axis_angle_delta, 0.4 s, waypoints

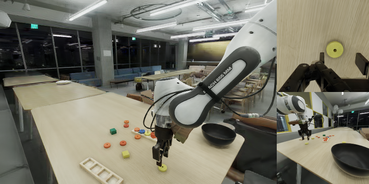R 465 156 51, -2 0 -100, -16 99 1, 56. Camera 198 565 471, 68 -69 -25, -71 -70 -1

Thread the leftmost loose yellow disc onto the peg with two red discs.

position: 0.2 -0.3 -3.9; rotation: -0.44 -0.73 -0.52 1.0; gripper: 5.6
